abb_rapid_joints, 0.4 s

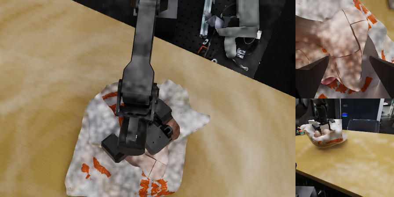R joints -2 132 127 -71 -2 -49, 503 -13 110, 25 2 -97, 71 -68 17, 86. Camera 689 25 1038, -31 -2 -95, -8 100 0
MoveAbsJ [-2.0,131.6,127.1,-71.1,-1.7,-49.0], vmax, fine, tool0;
g_MoveTo 86.0;

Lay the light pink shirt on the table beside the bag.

MoveAbsJ [-2.2,133.0,127.2,-70.9,-2.2,-49.6], vmax, fine, tool0;
g_MoveTo 70.1;
